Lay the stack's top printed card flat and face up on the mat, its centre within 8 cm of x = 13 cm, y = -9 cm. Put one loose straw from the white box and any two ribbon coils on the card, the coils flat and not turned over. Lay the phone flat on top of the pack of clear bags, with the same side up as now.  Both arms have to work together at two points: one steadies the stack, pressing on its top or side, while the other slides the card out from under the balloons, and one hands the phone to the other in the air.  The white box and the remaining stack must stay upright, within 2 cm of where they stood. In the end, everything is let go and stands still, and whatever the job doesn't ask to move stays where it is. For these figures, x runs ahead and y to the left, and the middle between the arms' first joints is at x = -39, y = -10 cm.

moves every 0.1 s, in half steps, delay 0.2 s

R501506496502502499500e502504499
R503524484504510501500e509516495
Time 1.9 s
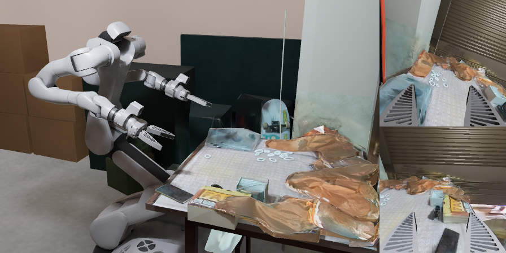C521 R478665630588536468466499406119e334622706 L525660751589533467477470408119e365624794

R504548471509520501500e516534492
R507574468514526503500e525548487
R511594471515528507500e534560481
R514606480515528512500e541564479
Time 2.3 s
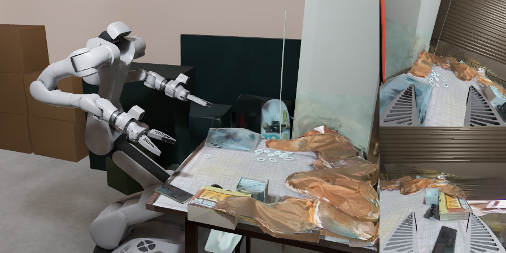C521 R478671626584538460456503410119e336626705 L525660751589533467477470408119e365624794

R514608493514526514500e544564476
R514602503511522517500e544560476
R512592510507516519500e544554476
R512574515504512516500e539544478
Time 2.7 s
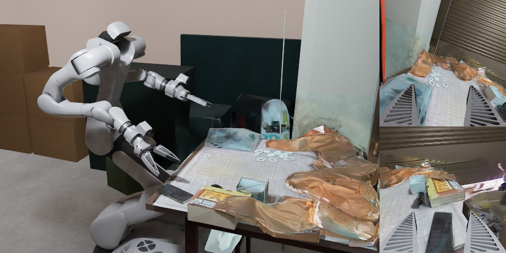C521 R479693622570550449438507422119e343637701 L525660751589533467477470408119e365624794

R509554514501508515500e532534482
R507532508499504509500e521522488
R506512504e509508495
R501504504
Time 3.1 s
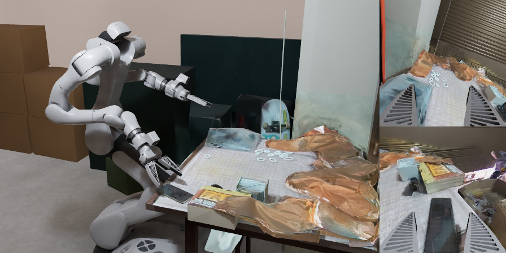C521 R480707625560558444431501427119e350645698 L525660751589533467477470408119e365624794

hold
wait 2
R503516501500500500490
R503532501500500500490
R503538501500500500485
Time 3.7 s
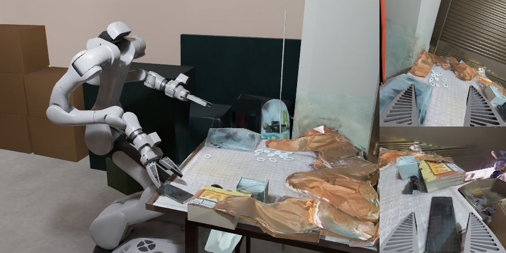C521 R480709625559558444431500428114e351646697 L525660751589533467477470408119e365624794

R504538501500500500490
R504528501500500500491
R504516501
R504506499
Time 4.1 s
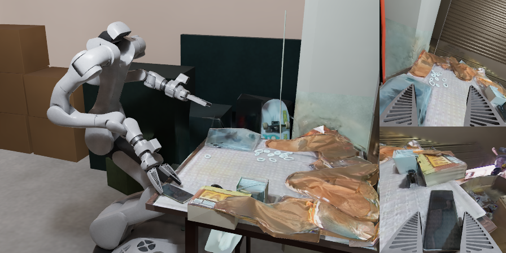C521 R480716625558559444431500428097e352647697 L525660751589533467477470408119e365624794

R504504501
R502500499499498498463
R502500499500498500463
R499502498500500500480
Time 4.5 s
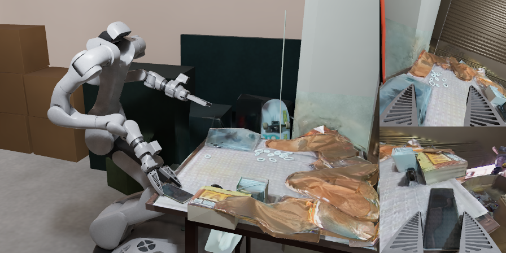C521 R481718625559559444431501428085e352647697 L525660751589533467477470408119e365624794

R497502499500500500480
R497502499500500500480
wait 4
R501482502498494501490 L500504489506510498500
R502464506498490501490 L501510478509520495500
R510436516496478499490 L501516461514532491500e545520588
R514422522495470498490 L502518453519540489500e562524607
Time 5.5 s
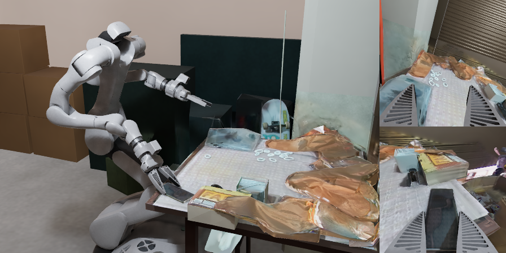C521 R481716626560558446433500426077e350647695 L525660750588533464473472408119e367625797

R524436536492460496490 L501518444521546488500
R533456550490454497490 L501518444519546489500
R537476557489452500490 L503520448521544488500
R540482558490452497490 L503520450521544488500
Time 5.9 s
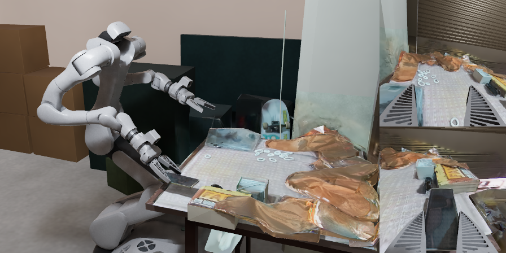C521 R485703632574555461455497411077e342644683 L526665740575533443443489418119e381630815

R540486558490450497490 L504520452521544488494
R541486555490450497490 L506520453522544486494
R543486555490452497490 L506520453522544486500
R545482554490452495490 L507518455522544486500
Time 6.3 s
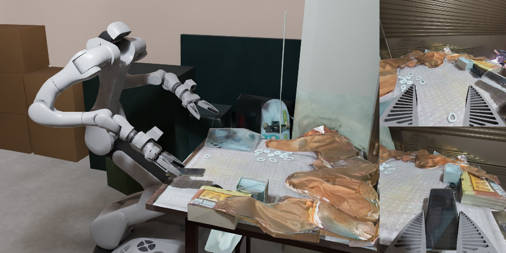C521 R492701641583553482484491402077e339642668 L525669731560537429423503436114e396634827

R545482554490452495490 L507516455522544486500
R545482554490452495490 L507516455522544486500
R545480554490452495490 L508516457522542486500
R546478551489452493490 L510516458522542486500
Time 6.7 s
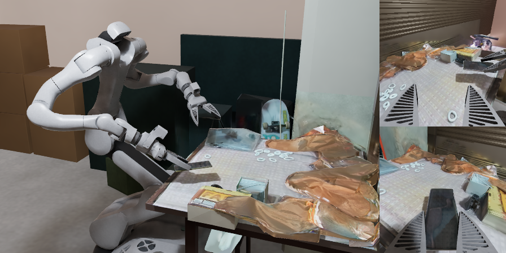C521 R499700652585551508518485403077e343642650 L525673722539544419408517465113e420634836

R548478551489452493490 L510516458522544484495
R547482553490452495490 L515514459522544484495
R548478551489452493490 L515512460522542484500
R549476548489452493490 L522508462521542482500
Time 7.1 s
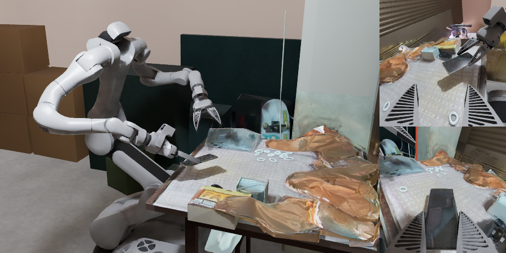C521 R506699663579551533549479415077e355642634 L524679712517554417404527498109e445630838

R550476546489452493490 L523502470516534486500
R554472542487452492490 L531490480512524485500
R557468541488454490490 L521490488505512492500e543470491
R559466540488454490490 L514490497e522470503
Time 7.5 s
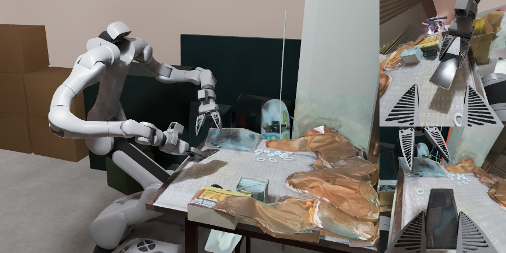C521 R513698675564553555574474438077e373644623 L524683704500564423410533528107e466625834

R552466532492464490490 L508496504
R545466524495474491490
R525480516496484495490
R515484507499494496490
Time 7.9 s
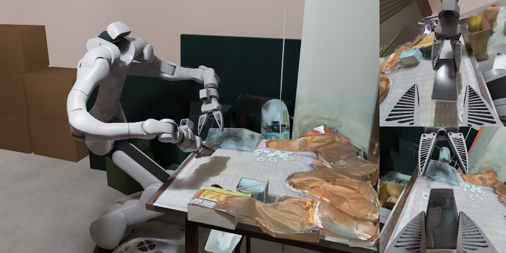C521 R521696682548555568588469463077e393647620 L527682703499565424412535531107e471621833

R504492505
R498498507
R498498507
R500498506
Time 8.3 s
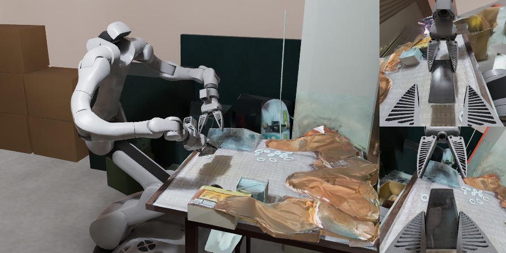C521 R523694683546556569589467467077e398647620 L527681703499565424412535531107e471621833

R500498506
R501498504
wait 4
L500508487
L500518477
L504528464
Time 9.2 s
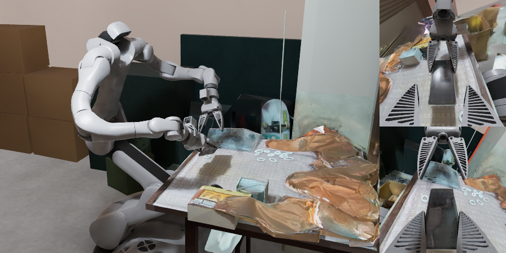C521 R523694683546555569589467468077e398647620 L526682702498565424412534532107e472622832

L505536456
L510532462
L513526472
L511520483
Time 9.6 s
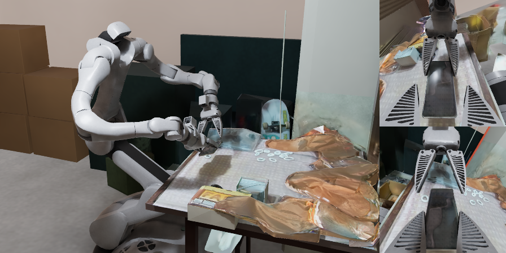C521 R523694683546555569589467468077e398647621 L525689696498565424412534532107e474626828

L509514490
L507508495501498497483
L506504498501498497483
L502504499500500500460
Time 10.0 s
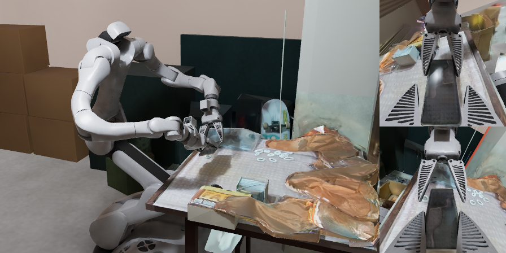C521 R523694683546555569589467468077e398647621 L527693692499565424411534531102e476629825

L501504502500500500468
L503500501499500498483
L503500501501500497483
L503500501502500499483
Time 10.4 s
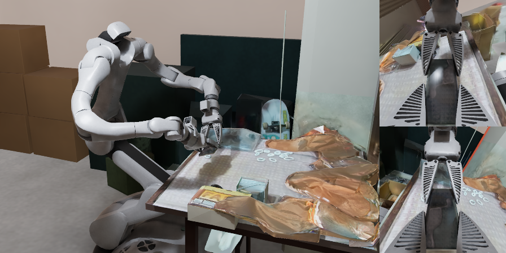C521 R523694683546555569589466468076e398647621 L527693692499565424412535531074e476629825

hold
hold
hold
hold
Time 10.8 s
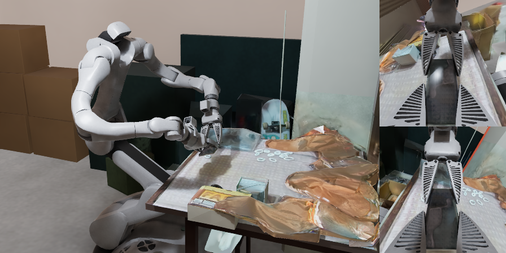C521 R523694683546555569589466468076e398647621 L527693692499565424412535531074e476629825

R497500499500500500524
R497500499500500500524
R499500498500500500520
hold
hold
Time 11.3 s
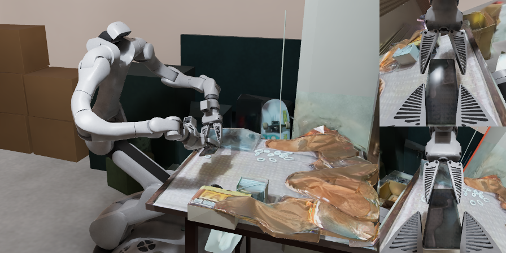C521 R523694684546555570589466468097e398647620 L527693693499566424412535531074e476629825

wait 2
R489484481 L511500524499492503490
R476468462 L521502548498486507490
R457464433493502498500 L528512583500476513490
R444468410487504498500 L539516607501470515490
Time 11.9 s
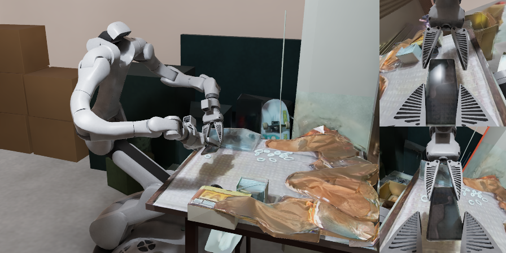C521 R522690680547555570588466467099e395643617 L530692697502564424410534526074e473627828

R441496396473508497500 L536526617502468516490
R445520390464510496500 L536528617502468518490
R442534391462510495500 L535528615500468519490
R442542391460512495500e415468512 L537524614500468519490
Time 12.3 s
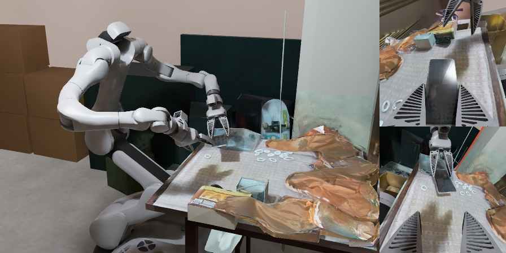C521 R515683661553561559585458468099e384634611 L540692716512564424404527508074e465622835

R432554399461510499500e417506536 L537524614500468519490
R436550398468514499500 L537522614500468517490
R441544396467516497500 L537520614500468517490e467504510
R447536394464516494500 L538520612500468519490
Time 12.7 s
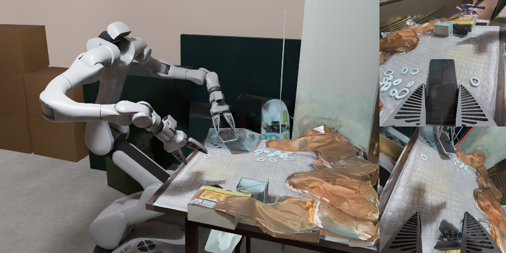C521 R505687633562571532578442477099e367626613 L551694742524566429403516482074e457619840

R452534392466514493500 L542518610498468518490
R457534388466514493500 L544516612497468516490
R476534409475510496490 L532524588500476513490
R492534431482506498489 L521530565501484508490
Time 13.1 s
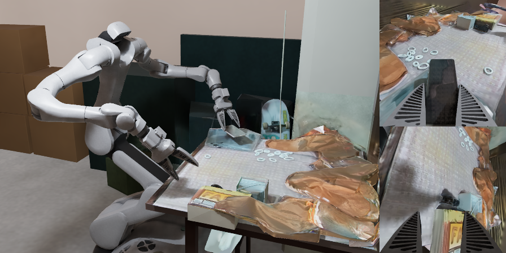C521 R498692612568573509573434485099e356627619 L559697762531568434407506463074e453619842

R506536440487502498483 L515534541499492504490
R515536446489500500489 L512540528
R518524455489500500489 L509530518
R517514464491500499495 L509520514
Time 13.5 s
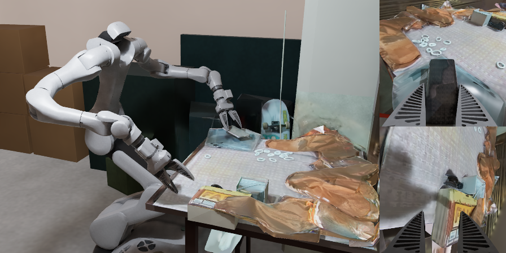C521 R496700597569572497572431490075e355627620 L564705775533570437411500454074e454620841

R512506479 L505512507
R507502489 L501506504
R503500497 L500504500500500500527
R501500496 L498504501500500500527
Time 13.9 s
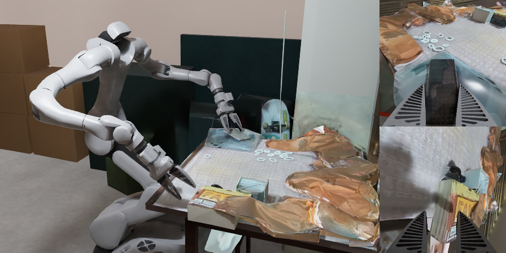C521 R498702593569572495572431493070e357626618 L565707776534570437412501453074e455621840

R501500496 L499502503500500500520
R501500496
hold
hold
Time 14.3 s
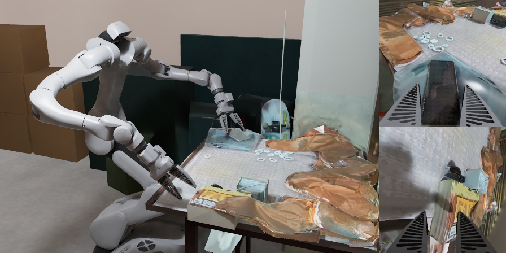C521 R499702593569572495572431493070e357626618 L565707776534570437412500453099e455621840

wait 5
L498474494
L497448491
L482438456498502501496
L468438429497504499500
L459466404496504499489
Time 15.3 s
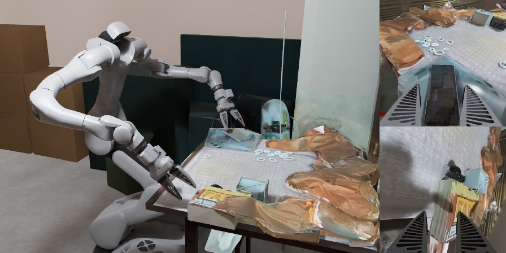C521 R499702593569572495572431493070e357626618 L565700775534569437412501453099e453620841

L452498390494504500492
L450506386493502498489
L452502385493502498493
L452504383492504501489
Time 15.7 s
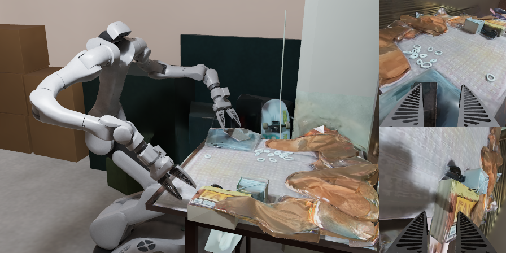C521 R499702593569572495572431493070e357626618 L557695756534567434411502455084e450622841

L458500383493504498493
L461496385492502496489
L459494385492502496492
L459496385492502496489
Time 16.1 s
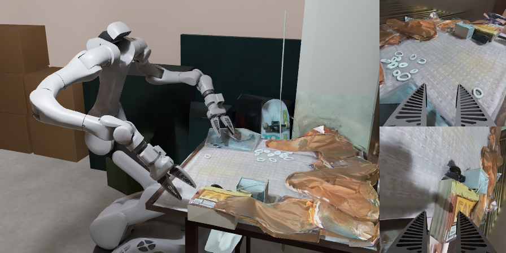C521 R499702593569572495572431493070e357626618 L548697734533564431410501457068e450629838

L464496388492504496493
L464494390492504496489
L466494389494502496492
L464494388494502496489
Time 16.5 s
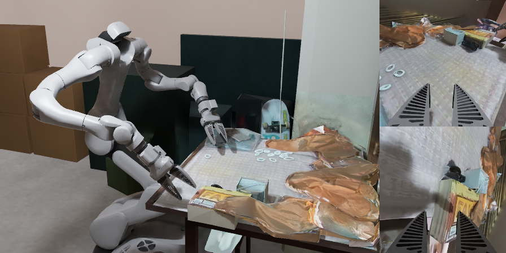C521 R499702593569572495572431493070e357626618 L539698710533560427409500459052e451638831

L466492387492502496493
L466492389492502496489
L466494389492502496492
L466494389492502496489
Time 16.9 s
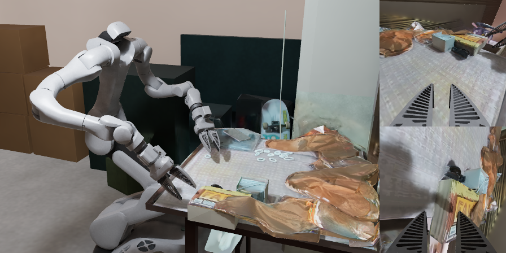C521 R499702593569572495572431493070e357626618 L530699688532557424408500461035e454647821

L466496389492502496493
L466496389494502496489
L468496388492502496492
L468498388493500498492
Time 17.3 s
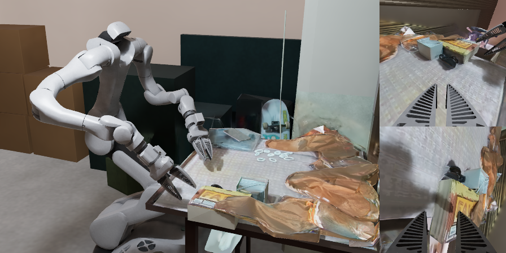C521 R499702593569572495572431493070e357626618 L521700665532553421407500463019e456655807

L468500388493500498500
L470504392495502498500
L473510397495502498500
L480516403495500498494
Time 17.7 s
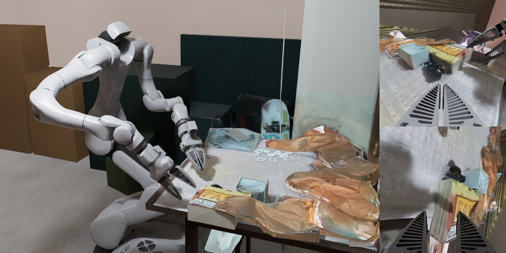C521 R499702593569572495572431493070e357626618 L513702643531550419407500464006e457660791

L480522409497500499494
L481528413
L483532412
L488526430
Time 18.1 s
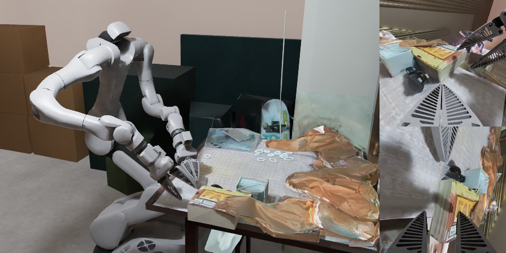C521 R499702593569572495572431493070e357626618 L508708625531548418406500465000e458662776

L491516446
L498504471
L500498489
L504496499
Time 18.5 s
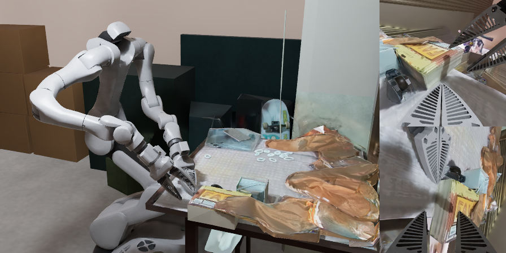C521 R499702593569572495572431493070e357626618 L505713612531548418406500465000e459661765

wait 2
R508502497 L509500497
R515506495 L517502494
R528506490 L521502493
R536508487 L522502490
